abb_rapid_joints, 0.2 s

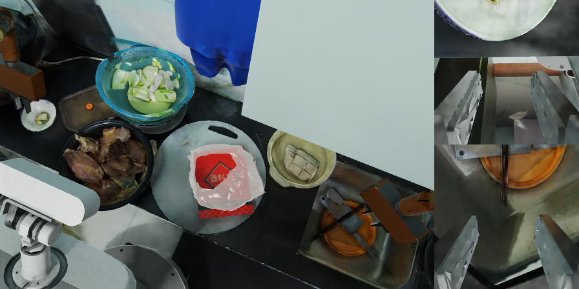R joints 78 12 -53 -88 105 76 56, 412 -628 98, -9 6 -99, -56 -83 0, 30. L joints -69 18 37 -120 -121 91 -59, 305 452 140, -52 0 -85, -1 -100 1, 26. Camera 157 -257 1074, 28 12 -95, 40 -92 0
T_ROB_R: MoveAbsJ [78.2,12.0,-53.4,-87.9,104.7,76.2,55.6], vmax, fine, tool0;
T_ROB_R: g_MoveTo 29.9;
T_ROB_L: MoveAbsJ [-69.1,18.4,36.8,-119.7,-120.7,91.3,-58.7], vmax, fine, tool0;
T_ROB_L: g_MoveTo 26.3;

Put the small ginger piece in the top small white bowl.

Stop;
